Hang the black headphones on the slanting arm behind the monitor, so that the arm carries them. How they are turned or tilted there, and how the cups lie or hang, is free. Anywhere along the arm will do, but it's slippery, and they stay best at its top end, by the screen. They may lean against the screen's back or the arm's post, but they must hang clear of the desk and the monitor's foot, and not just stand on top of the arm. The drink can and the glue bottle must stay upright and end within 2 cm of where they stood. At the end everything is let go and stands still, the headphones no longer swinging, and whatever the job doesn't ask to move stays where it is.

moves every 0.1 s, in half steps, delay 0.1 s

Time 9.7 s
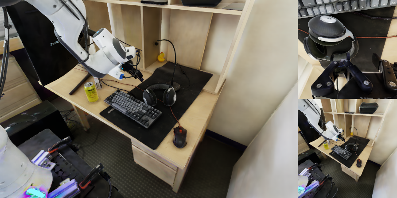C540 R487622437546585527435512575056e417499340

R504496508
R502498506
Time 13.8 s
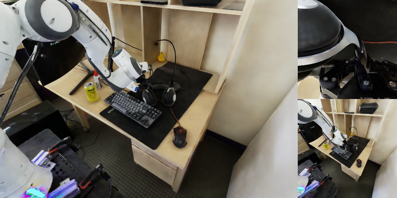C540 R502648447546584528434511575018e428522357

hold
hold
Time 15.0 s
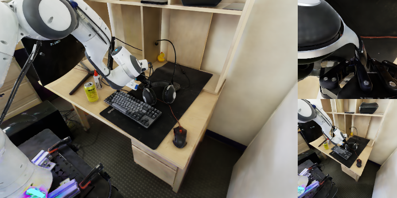C540 R501642450545584531433509573018e428520355

R475364473498496506490
R466364472501492510490
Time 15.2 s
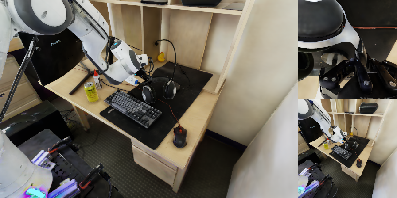C540 R501634451544583533432507573018e428515351

R457364476507486518490
R451364479509480522490
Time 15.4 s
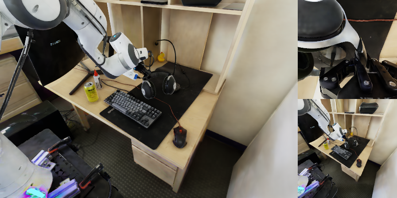C540 R499625452541584537430503571018e429510346

R447366481513474523490
R443368483513470525490
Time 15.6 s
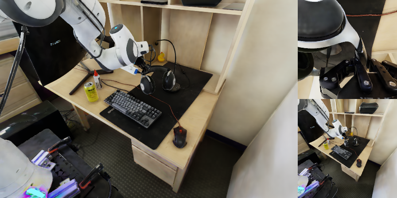C540 R496615453533584544426494567018e431505338

R441372485515468525490
R439376489515468525490
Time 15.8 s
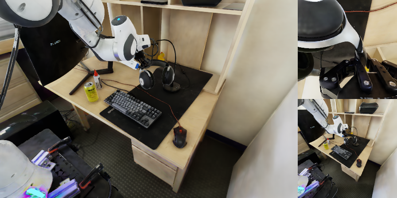C540 R493605454524583551422485561018e434501330

R438378493515468525490
R436382497515468525490
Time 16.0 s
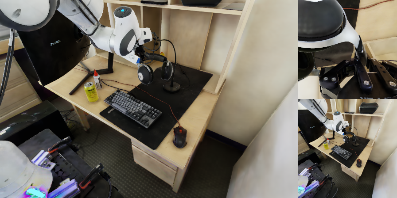C540 R490595455514581558419476553018e437499322

R436382503517466527490
R436386509519466527490
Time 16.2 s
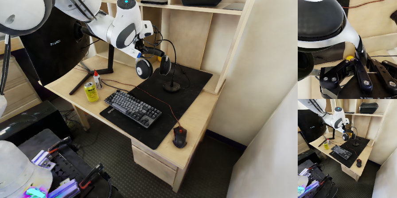C540 R486585455504578562417468545018e439498315

R441384515522466529490
R445378521524466531490
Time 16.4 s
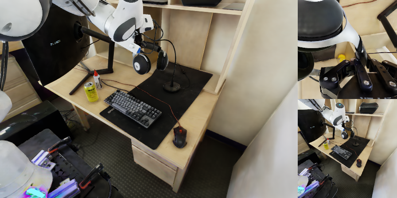C540 R481577455494575566416461537018e441498310

R461410518517474523490
R477444513511482515490
